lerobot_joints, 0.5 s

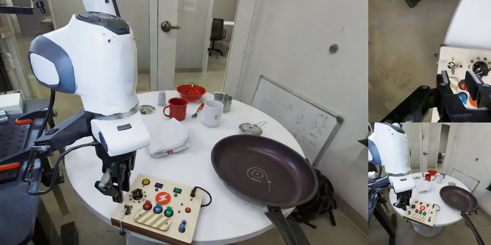R joints -22 29 -11 -143 23 170 -17, 353 -268 104, -1 0 -100, 60 80 -1, 28. Camera 322 -597 474, 40 76 -51, 90 -42 7
{"j1.pos": -21.8, "j2.pos": 28.9, "j3.pos": -10.6, "j4.pos": -142.9, "j5.pos": 22.7, "j6.pos": 170.5, "j7.pos": -16.5, "grip.pos": 32}

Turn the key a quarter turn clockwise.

{"j1.pos": -23.5, "j2.pos": 30.7, "j3.pos": -8.8, "j4.pos": -141.7, "j5.pos": 24.4, "j6.pos": 171.6, "j7.pos": -16.4, "grip.pos": 32}
